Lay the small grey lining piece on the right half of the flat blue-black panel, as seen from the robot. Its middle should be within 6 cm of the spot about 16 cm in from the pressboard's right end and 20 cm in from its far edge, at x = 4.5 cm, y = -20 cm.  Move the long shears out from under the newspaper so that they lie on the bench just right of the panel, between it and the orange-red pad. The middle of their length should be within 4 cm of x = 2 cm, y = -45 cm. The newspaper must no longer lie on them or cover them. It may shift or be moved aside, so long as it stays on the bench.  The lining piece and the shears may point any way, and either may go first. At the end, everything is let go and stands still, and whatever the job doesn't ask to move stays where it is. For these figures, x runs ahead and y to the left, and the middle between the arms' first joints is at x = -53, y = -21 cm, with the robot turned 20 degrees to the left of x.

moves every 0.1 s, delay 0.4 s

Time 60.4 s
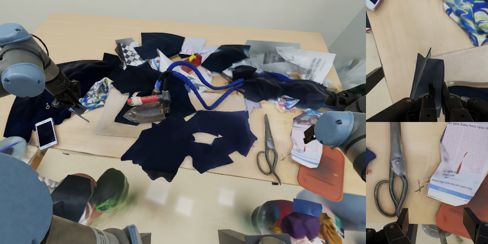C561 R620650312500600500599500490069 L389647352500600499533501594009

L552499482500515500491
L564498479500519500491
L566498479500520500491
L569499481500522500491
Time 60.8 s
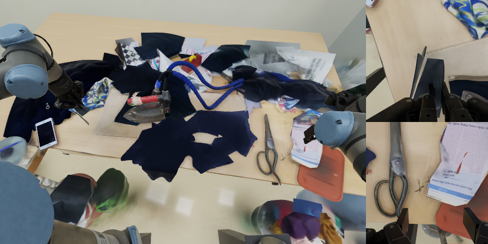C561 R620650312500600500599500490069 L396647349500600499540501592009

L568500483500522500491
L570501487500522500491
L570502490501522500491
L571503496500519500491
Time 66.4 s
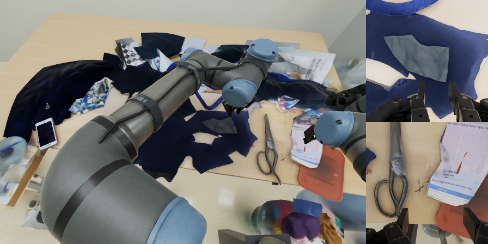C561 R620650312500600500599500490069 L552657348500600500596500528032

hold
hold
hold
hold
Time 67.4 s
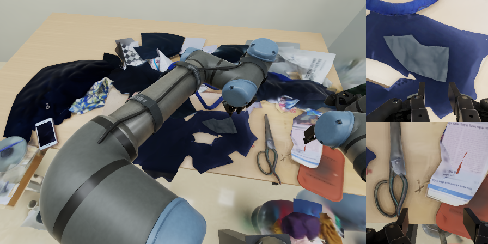C561 R620650312500600500599500490069 L552657348500600500596500528032

done
